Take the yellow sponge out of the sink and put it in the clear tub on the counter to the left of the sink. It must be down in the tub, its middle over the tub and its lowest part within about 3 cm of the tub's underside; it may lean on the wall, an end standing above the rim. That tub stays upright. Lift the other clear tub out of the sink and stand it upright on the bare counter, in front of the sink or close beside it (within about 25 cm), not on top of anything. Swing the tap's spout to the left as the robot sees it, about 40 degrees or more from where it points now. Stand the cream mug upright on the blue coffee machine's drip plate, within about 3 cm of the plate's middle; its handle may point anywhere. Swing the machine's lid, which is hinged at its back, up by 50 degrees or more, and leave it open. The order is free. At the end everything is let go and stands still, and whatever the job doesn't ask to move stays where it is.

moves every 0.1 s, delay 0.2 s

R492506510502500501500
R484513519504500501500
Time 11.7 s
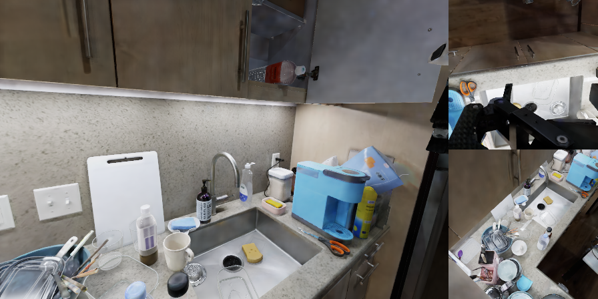C512 R599519327485599502412488454088e647465214

R475519529506499502500
R469523533506499502500
R467525534506499503500
R474518526504500502500
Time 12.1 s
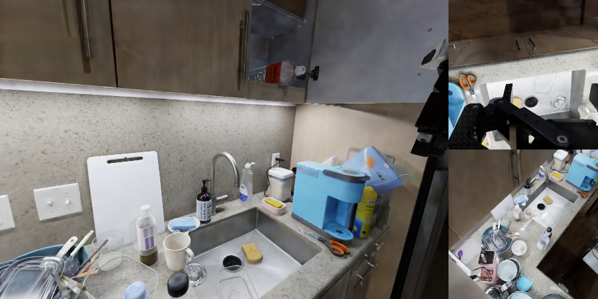C512 R596522333484599506412489453088e646463215

R474518526504500502500
R473517528505500503500
R469519532506500503500
R475516525504500503500
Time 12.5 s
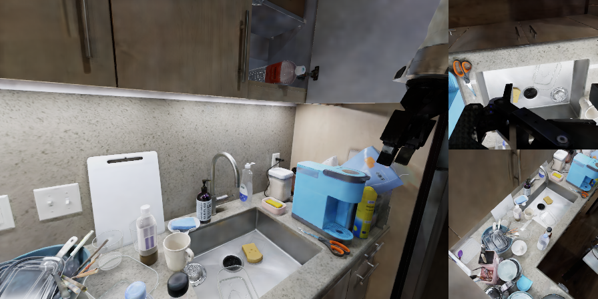C512 R588529342482598512413490451088e644458223

R474517526504500503500
R472518529505501503500
R469520532506500503500
R474517525505500502500
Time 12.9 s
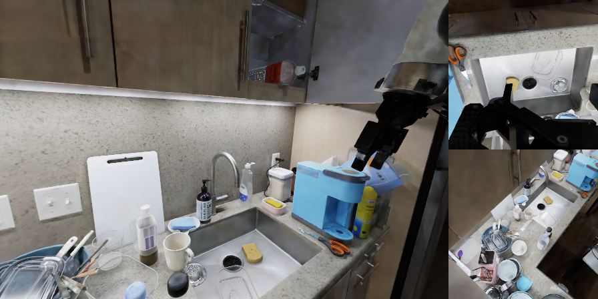C512 R581534350480596517414491450088e641454230

R474518526505500502500
R472518529505500503500
R469519533506501504500
R475516526504500503500
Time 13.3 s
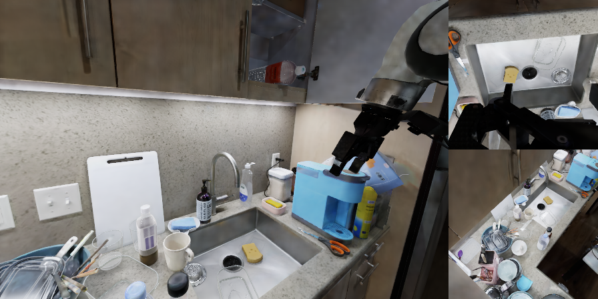C512 R575540357479595522414492449088e637451237

R474517528504500502500
R471516531505500503500
R467517536506500503500
R473514530505499502500
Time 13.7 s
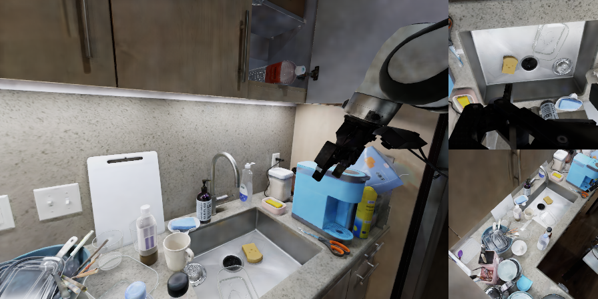C512 R568546365476593527414493449088e632448247

R472516531505499502500
R471516534506499503500
R468518538506499503500
R474515531505499502500
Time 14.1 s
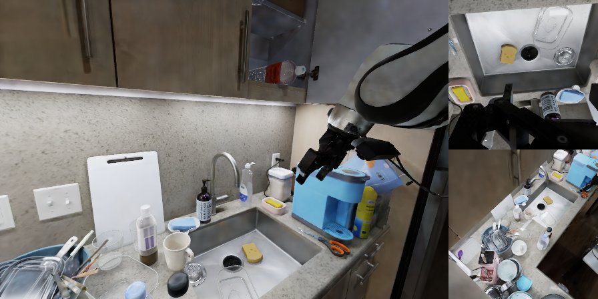C512 R561551373474591532414494449088e626447257

R473516533505499502500
R472517535506498502500
R469518538507498503500
R474515532506498502500
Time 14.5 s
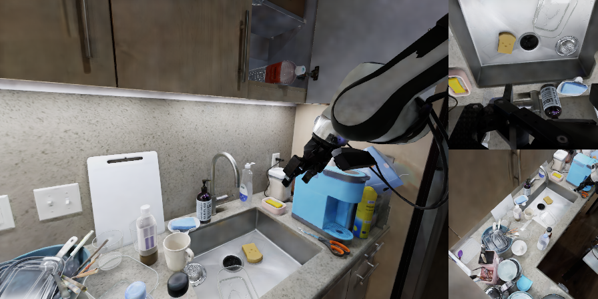C512 R554556381472589537414494449088e619448267

R474517534506498502500
R473517536506499502500
R470518540507499502500
R475515533506499501500
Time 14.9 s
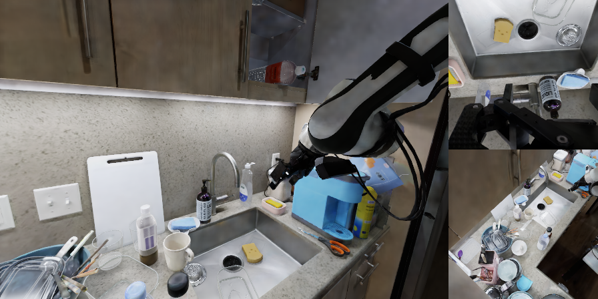C512 R547561387470586540415495448088e613449275

R473517534507498501500
R471517536507498502500
R469519540508498502500
R476515534506499502500
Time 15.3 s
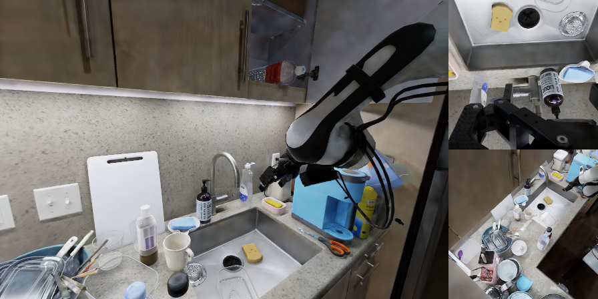C512 R540567396468583545415496447088e604454285

R477517537507499502500
R476517539507499502500
R472518542508499503500
R477515535506500502500
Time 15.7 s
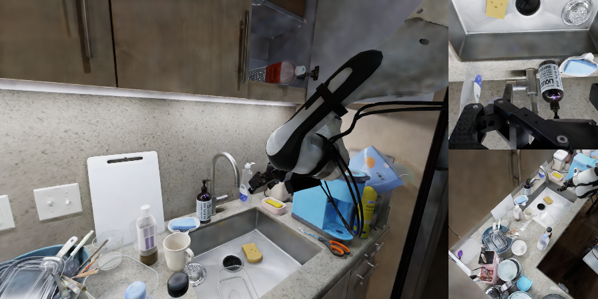C512 R533573404466580549416498446088e598460294

R475514537506500502500
R472511539506500502500
R469509539506499502500
R465506541505499501500
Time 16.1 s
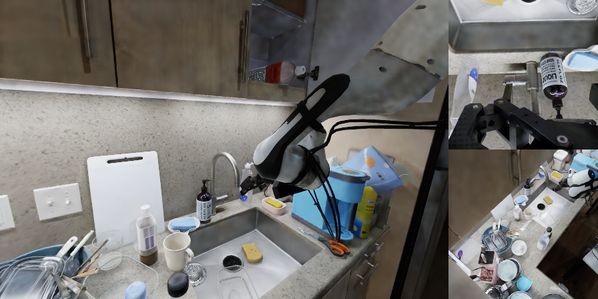C512 R526578413465577553416499446088e593467302

R463504543505499501500
R468502537504499500500
R463501531502501500500
R459501527
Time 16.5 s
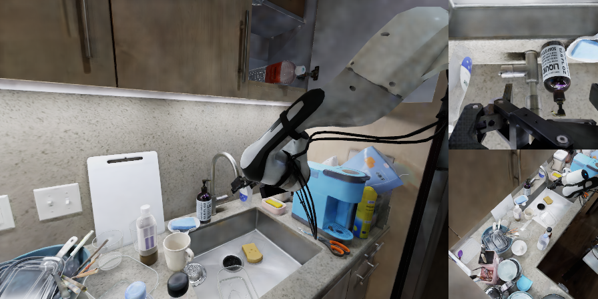C512 R518579422464575556416500445088e587474307

R454499513500504501500
R450499501500506501500
R449499493501508500500
R445498490501509500500
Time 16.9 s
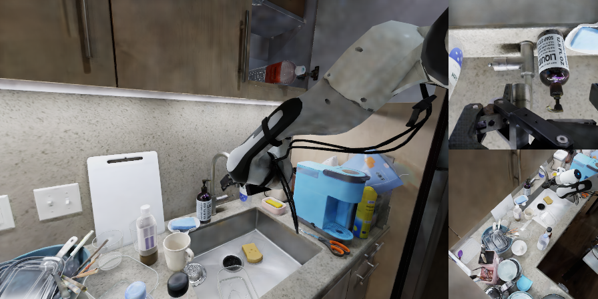C512 R509580426465575557415500448088e578480306

R442497492501510500500
R443497495501510500500
R444498502502510500500
R446498506502510500500
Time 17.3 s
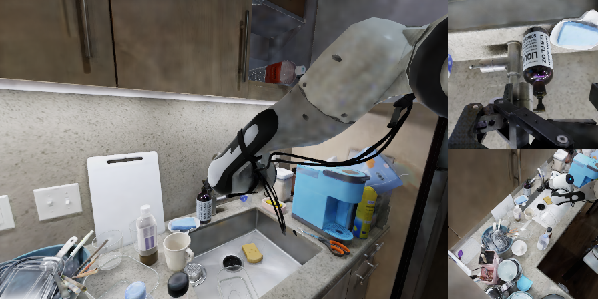C512 R493580420471575559410499457088e564487296

R461498509502507499500
R464499512502507499500
R468499514502507499500
R469498514502507499500
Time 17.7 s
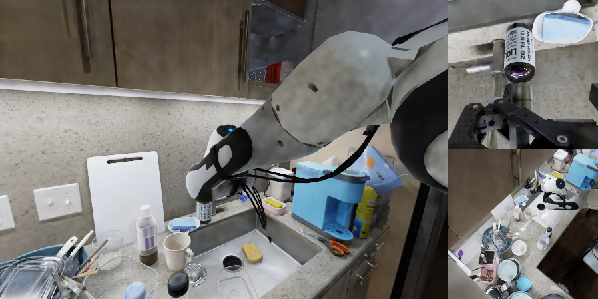C512 R482580419476575561407499464088e556495290

R473498511502505499500
R475498509502504499500
R478499508502503499500
R480498507501503499500
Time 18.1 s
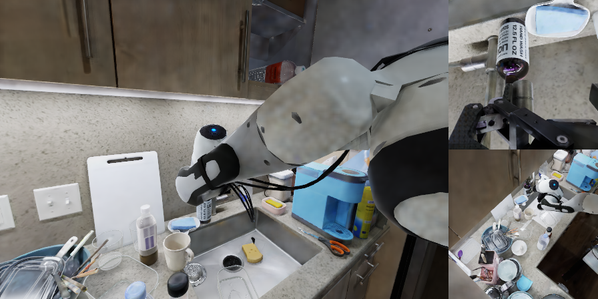C512 R474580422480575563405499470088e552504290

R482498507501503499500
R484498506501503499500
R484498506
R484498506500502500500
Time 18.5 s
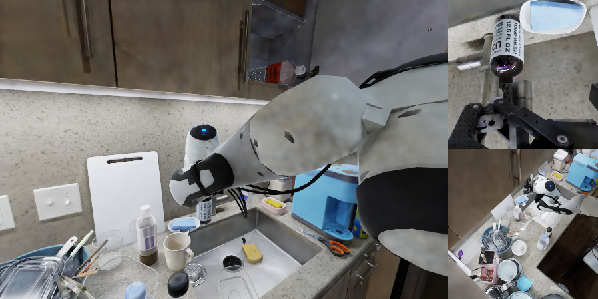C512 R470580423482575564404500473088e551509291

R485498506
R489498505
R492498504
R494498504
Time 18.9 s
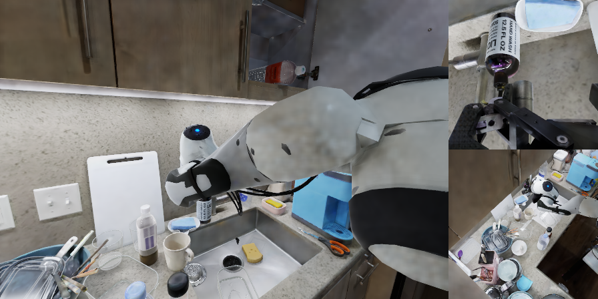C512 R468580423483575564403500474088e551512292

R496498503
R496498503
R497498503
R497498503
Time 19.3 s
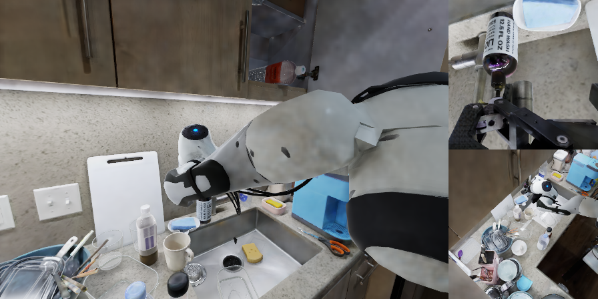C512 R467580424483575564403500475088e551513293

R499498502
R500499502
R501499501
hold
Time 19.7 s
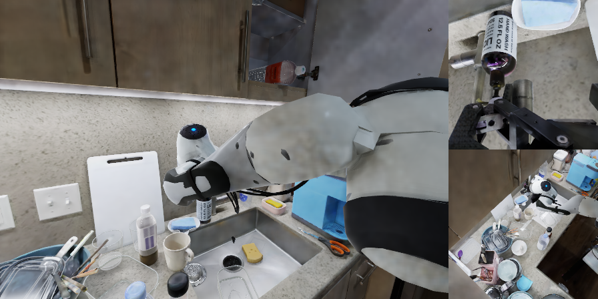C512 R466580424483575564403500475088e551514294

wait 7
R505502492
R509502486
R515504473
R521504461
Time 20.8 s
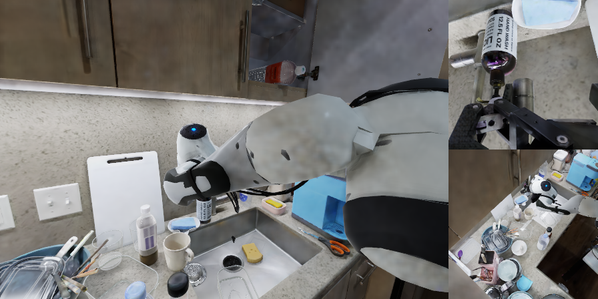C512 R467580424484575565403501475088e551513293

R519501464
R526507463496500500460
R532512465493500499460
R536515467492500499460
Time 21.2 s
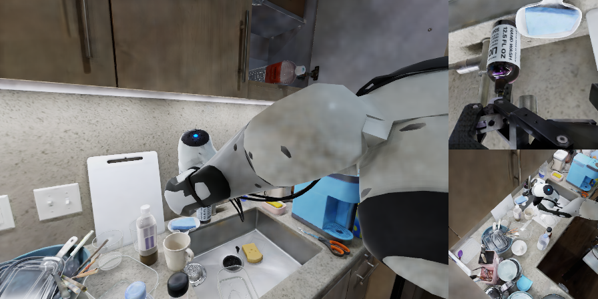C512 R469583418484574565403501475086e549509288

R537520468490498500468
R536524467489497500478
R536526467488497500488
R535527468488496501500
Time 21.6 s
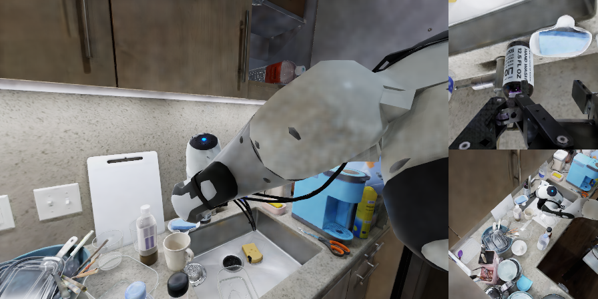C512 R480590412488579560403502478045e550502284

R534526470487496501500
R534525471487496501500
R533524472488497502500
R533524472488497502500
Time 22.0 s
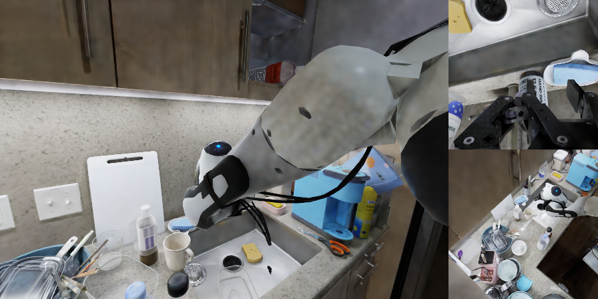C512 R491600406490586550403502477043e553497285

R532524471488497502500
R532524471488496502500
R532523472489496502500
R532523472489497502500
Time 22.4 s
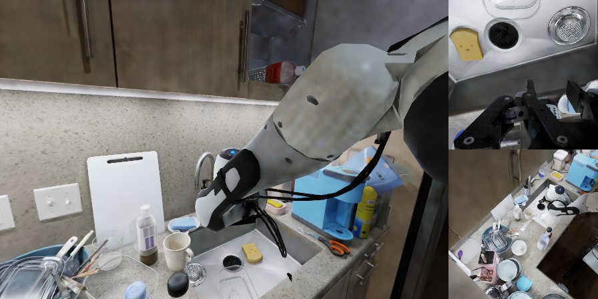C512 R500609401491591541403501477043e556493288

R532522473489497501500
R531523472489497501500
R531523472489497501500
R531523471488497501500
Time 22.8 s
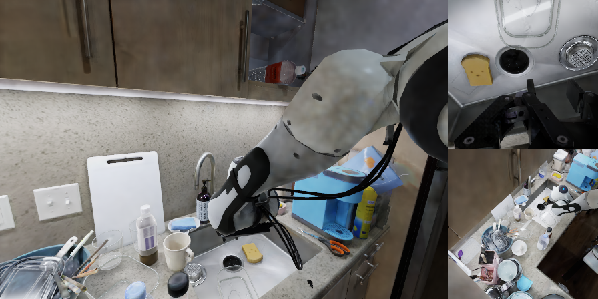C512 R512619396493595530403500476043e560491294

R532523471487497501500
R531523471487498501500
R529524473488498502500
R527526473488498502500
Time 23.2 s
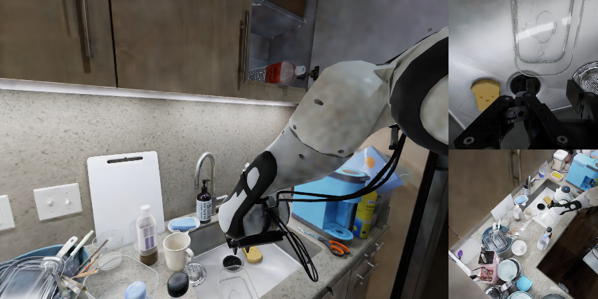C512 R523629390495598520403500475043e563491299

R525527475489498502500
R520532478491498501500
R516536482493498501500
R511537485494498501500
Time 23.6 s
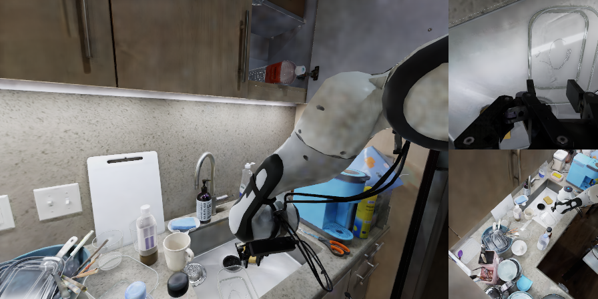C512 R531637385495599509403497475043e566492304

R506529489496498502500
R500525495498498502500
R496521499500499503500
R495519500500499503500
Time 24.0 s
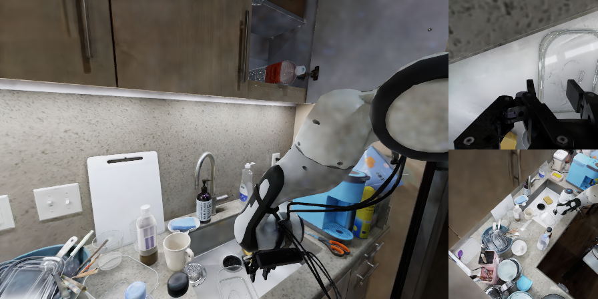C512 R536646381496600504403497475043e566496307

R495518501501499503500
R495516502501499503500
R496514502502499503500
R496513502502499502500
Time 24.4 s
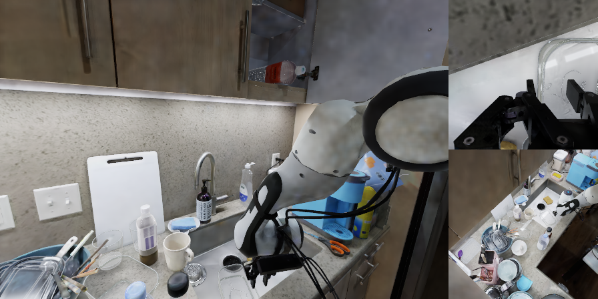C512 R536651380496600502403497475043e566499309

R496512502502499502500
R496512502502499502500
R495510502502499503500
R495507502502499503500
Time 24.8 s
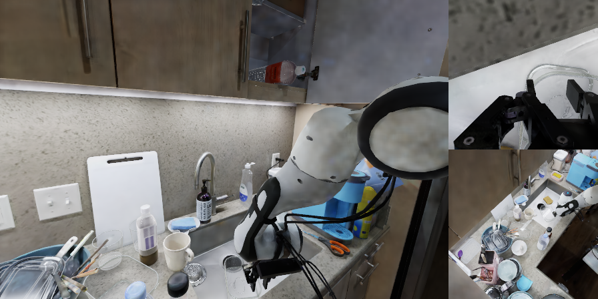C512 R536655380496600502403497475043e566502310

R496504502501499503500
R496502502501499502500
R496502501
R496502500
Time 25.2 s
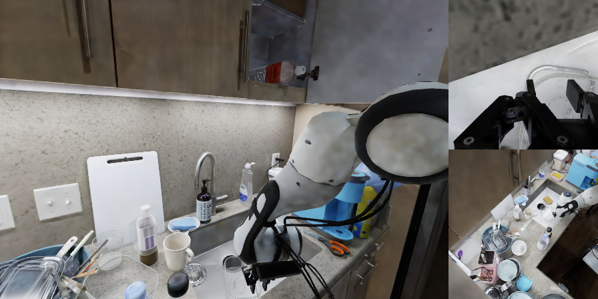C512 R536656381496600503403497475043e566503311

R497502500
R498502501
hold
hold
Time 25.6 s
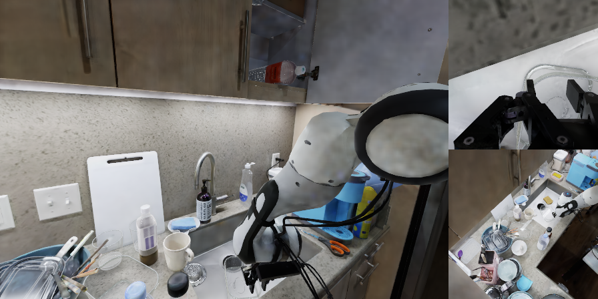C512 R535656381495600503404495474043e566504311

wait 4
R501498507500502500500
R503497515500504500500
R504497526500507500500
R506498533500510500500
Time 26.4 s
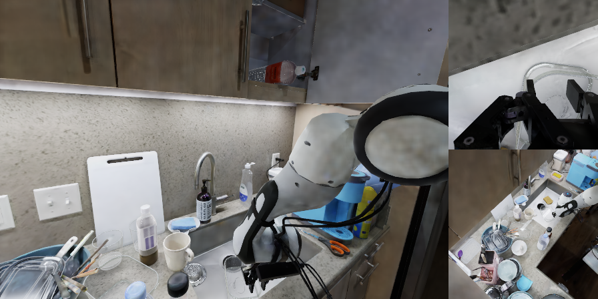C512 R535656382494600504404495474043e566504312

R507501536499511499500
R506503536498512499500
R505506536498512499500
R504509535498511499500
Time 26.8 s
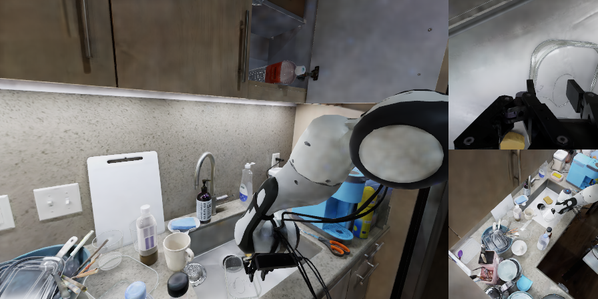C512 R537655393493600506402494482043e567507315

R502508524498508498500
R501507513498505498500
R500510504498503498500
R499514500497502498500
